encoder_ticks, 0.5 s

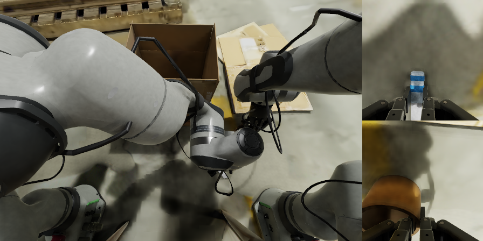R joints 75 19 -61 -148 21 125 -16, 294 -325 45, -46 -9 -88, 18 -98 1, 11. L joints -44 33 -29 -121 27 147 -133, 155 -162 13, -1 0 -100, 64 -77 -1, 22. Camera 57 -3 709, 41 0 -91, 2 -100 1
2901,2259,1359,368,2290,3472,1862,11,1552,2424,1717,669,2360,3720,533,22

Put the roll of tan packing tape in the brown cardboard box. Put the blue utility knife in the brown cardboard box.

3019,1963,1195,382,1982,3357,2112,0,1595,2315,1661,652,2263,3644,599,0
